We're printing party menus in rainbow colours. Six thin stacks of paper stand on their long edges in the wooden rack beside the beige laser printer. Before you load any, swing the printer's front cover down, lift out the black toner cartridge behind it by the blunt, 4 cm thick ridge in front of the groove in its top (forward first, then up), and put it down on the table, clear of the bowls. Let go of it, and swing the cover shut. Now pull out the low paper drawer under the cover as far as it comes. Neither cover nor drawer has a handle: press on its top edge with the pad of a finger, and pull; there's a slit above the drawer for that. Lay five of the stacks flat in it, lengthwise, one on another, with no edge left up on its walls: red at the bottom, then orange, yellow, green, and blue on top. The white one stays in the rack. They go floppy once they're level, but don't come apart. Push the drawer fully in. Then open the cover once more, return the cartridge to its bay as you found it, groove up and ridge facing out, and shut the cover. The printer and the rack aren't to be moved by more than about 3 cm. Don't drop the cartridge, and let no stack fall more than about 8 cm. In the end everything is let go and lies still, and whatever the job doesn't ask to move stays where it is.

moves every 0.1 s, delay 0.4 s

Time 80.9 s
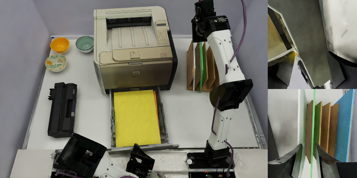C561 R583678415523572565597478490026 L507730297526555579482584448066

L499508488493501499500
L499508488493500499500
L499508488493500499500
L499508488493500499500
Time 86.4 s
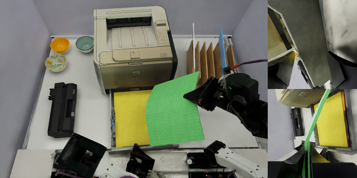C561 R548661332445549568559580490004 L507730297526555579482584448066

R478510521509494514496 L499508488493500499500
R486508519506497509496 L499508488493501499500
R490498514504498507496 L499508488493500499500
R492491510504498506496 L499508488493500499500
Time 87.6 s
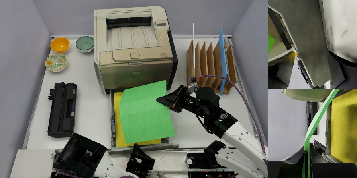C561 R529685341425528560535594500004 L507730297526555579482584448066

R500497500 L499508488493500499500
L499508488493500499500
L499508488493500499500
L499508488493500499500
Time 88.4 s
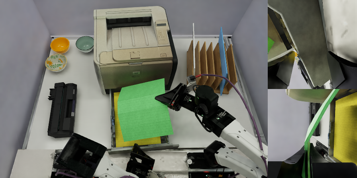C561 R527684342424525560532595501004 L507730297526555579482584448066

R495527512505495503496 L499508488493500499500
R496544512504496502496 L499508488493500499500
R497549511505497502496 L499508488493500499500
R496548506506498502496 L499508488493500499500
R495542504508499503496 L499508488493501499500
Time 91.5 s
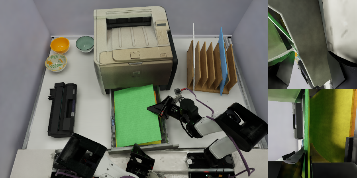C561 R522721347422525557531595501004 L507730297526555579482584448066

L499508488493500499500
L499508488493500499500
R500500499500500500523 L499508488493500499500
R500500499500500500523 L499508488493501499500
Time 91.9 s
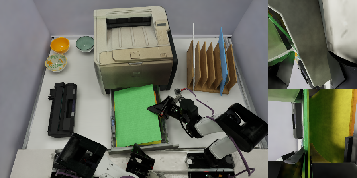C561 R522721347422525557532595501004 L507730297526555579482584448066

R500500499500500500520 L499508488493501499500
R499498500 L499508488493500499500
R499497500 L499508488493500499500
R499497500 L499508488493500499500
R499497500 L499508488493500499500
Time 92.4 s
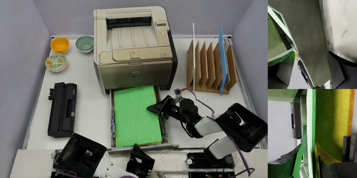C561 R522722347422527557533594500025 L507730297526555579482584448066

R502505499499500497500 L499508488493500499500
R504513498497501492500 L499508488493500499500
R508518497496501484500 L499508488493500499500
R511522497496501477500 L499508488493500499500
R515519499498501470500 L499508488493500499500
R517516503499501465500 L499508488493500499500
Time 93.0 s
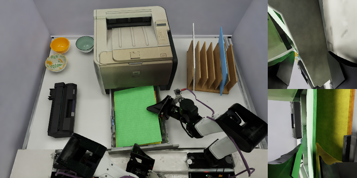C561 R522722346422527557533594501026 L507730297526555579482584448066

R519509504501501461500 L499508488493500499500
R521505504502501459500 L499508488493500499500
R523503504502501466500 L499508488493501499500
R525501504501501474500 L499508488493501499500
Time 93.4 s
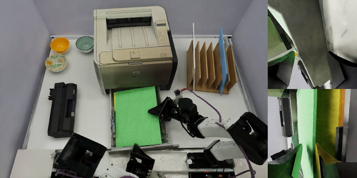C561 R524724344427540555549587501026 L507730297526555579482584448066

R534505502499501476500 L499508488493500499500
R539503500497501477500 L499508488493500499500
R544484501498500474500 L499508488493500499500
R548469501499500471500 L499508488493500499500
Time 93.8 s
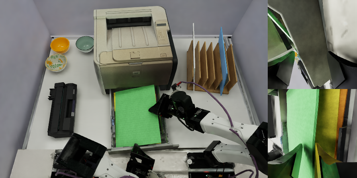C561 R526721345439556556571570507026 L507730297526555579482584448066

R554454511499501471500 L499508488493500499500
R562453519497503471500 L499508488493500499500
R571457525495506470500 L499508488493500499500
R573460525493506470500 L499508488493500499500
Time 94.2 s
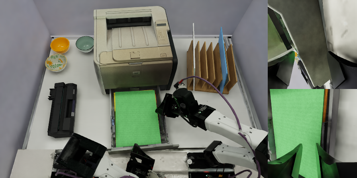C561 R534719344450567555583555508026 L507730297526555579482584448066

R571462524491505470500 L499508488493500499500
R571461525491505471500 L499508488493500499500
R572464530492505472500 L499508488493500499500
R573467534492505473500 L499508488493501499500
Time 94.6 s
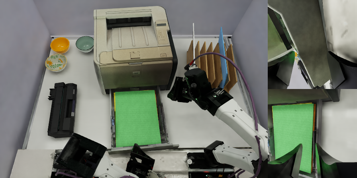C561 R548697354465570562592539508026 L507730297526555579482584448066

R574478542491505474500 L499508488493500499500
R573486548491505476500 L499508488493500499500
R572499552490505477500 L499508488493500499500
R572506553490505478500 L499508488493500499500
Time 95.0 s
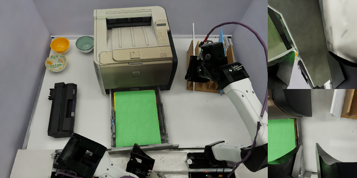C561 R566679368484575565598519502026 L507730297526555579482584448066

R570511553491505479500 L499508488493501499500
R569513552492506481500 L499508488493500499500
R560517544492505484500 L499508488493500499500
R552518537493505486500 L499508488493500499500
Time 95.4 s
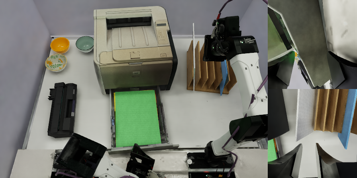C561 R585672386503577564600500495026 L507730297526555579482584448066

R539519521493505490500 L499508488493501499500
R528516511494505493500 L499508488493500499500
R520511501494504495500 L499508488493500499500
R516506498496504496500 L499508488493500499500
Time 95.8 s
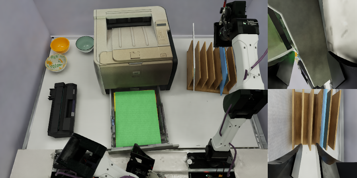C561 R602674406517577562599485492026 L507730297526555579482584448066

R514506496496504497500 L499508488493500499500
R514508495495504497500 L499508488493500499500
R514508495495504498500 L499508488493500499500
R514508495495504498500 L499508488493500499500
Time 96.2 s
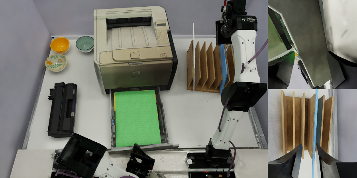C561 R607677411521577560598480491026 L507730297526555579482584448066

R512508496496504498500 L499508488493500499500
R507507497496503498500 L499508488493501499500
R502504498 L499508488493500499500
R499502499 L499508488493500499500
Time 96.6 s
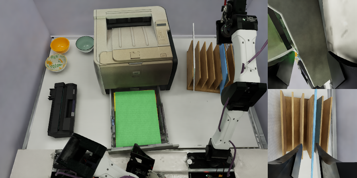C561 R608677411522577560597479491026 L507730297526555579482584448066

L499508488493500499500
R498498500 L499508488493501499500
R498498501 L499508488493500499500
R499498501 L499508488493500499500
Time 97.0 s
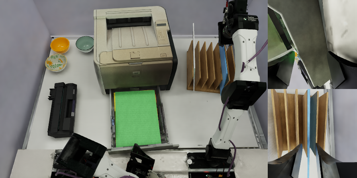C561 R611679410526579556597477489026 L507730297526555579482584448066

R499498501 L499508488493500499500
L499508488493500499500
L499508488493500499500
L499508488493500499500
L499508488493501499500
R500501506503500501500 L499508488493500499500
R502504512505500500500 L499508488493500499500
R505517518505499500500 L499508488493500499500
R507529521505499500500 L499508488493500499500
R508531516504499500500 L499508488493500499500
R509525511504499500500 L499508488493501499500
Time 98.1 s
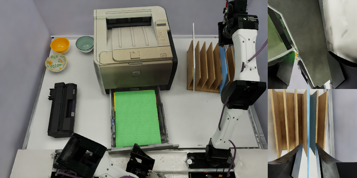C561 R612679410526579556596476488026 L507730297526555579482584448066

R508513506505499500493 L499508488493500499500
R506506502505499500493 L499508488493500499500
R503497500505499500488 L499508488493500499500
R501492500505499501492 L499508488493500499500
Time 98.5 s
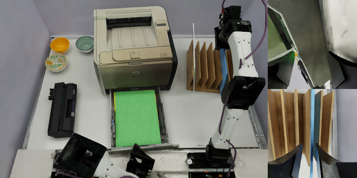C561 R613692414526580553596476489026 L507730297526555579482584448066

R500489500504498501494 L499508488493501499500
R498490500504498501500 L499508488493500499500
R497490500504498501500 L499508488493500499500
R497490500504498501500 L499508488493500499500
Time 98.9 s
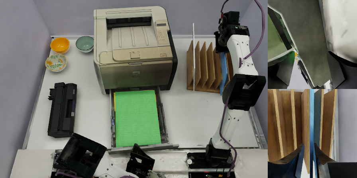C561 R615698414527580553596476488016 L507730297526555579482584448066

R497491500504498501486 L499508488493501499500
R498493500503498501486 L499508488493500499500
R497497501501499501492 L499508488493500499500
R497499501 L499508488493500499500
R498499501 L499508488493501499500
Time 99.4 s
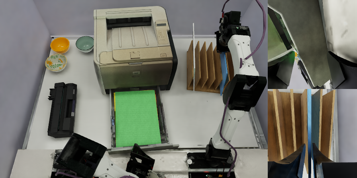C561 R616696414527579554596476487010 L507730297526555579482584448066

R498499501 L499508488493500499500
R498496496 L499508488493500499500
R497493491499500500496 L499508488493500499500
R494482479498501501496 L499508488493500499500
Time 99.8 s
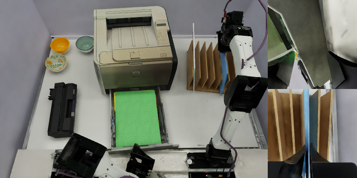C561 R616695414526579556596477487004 L507730297526555579482584448066

R491471467497502501496 L499508488493500499500
R487454451498503502496 L499508488493500499500
R485442441499503503496 L499508488493500499500
R483435434502504504496 L499508488493501499500
R483434431503504505496 L499508488493500499500
R483437429505503506496 L499508488493500499500
R483442428506503506496 L499508488493500499500
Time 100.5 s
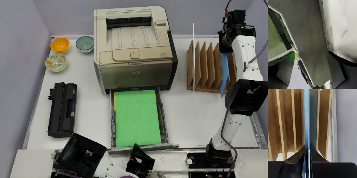C561 R614688406525580554597478488004 L507730297526555579482584448066

R484447427508502506496 L499508488493501499500
R484450427509502505496 L499508488493500499500
R481453429511503508496 L499508488493500499500
R478456431513504511496 L499508488493500499500
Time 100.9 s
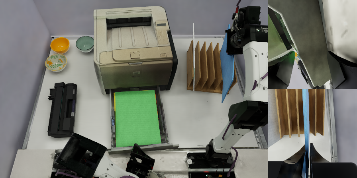C561 R609667387523577559597483486004 L507730297526555579482584448066

R463469437512505523496 L499508488493500499500
R450481442511506534496 L499508488493500499500
R438500455505505543496 L499508488493500499500
R432516469499504549496 L499508488493500499500
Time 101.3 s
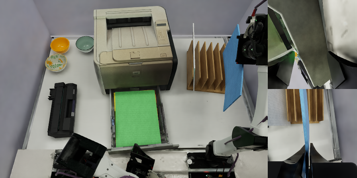C561 R603650364519570569598490484004 L507730297526555579482584448066

R430526482492503551496 L499508488493500499500
R430526491489502552496 L499508488493501499500
R428516503490501552496 L499508488493500499500
R426507509492500552496 L499508488493500499500
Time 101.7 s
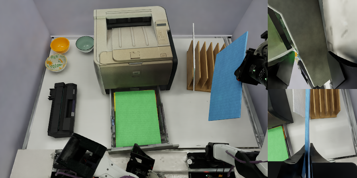C561 R589642343502561579597519483004 L507730297526555579482584448066

R419501514496496552496 L499508488493500499500
R414499519499493553496 L499508488493500499500
R414503523504490549496 L499508488493500499500
R417504526509487545496 L499508488493500499500
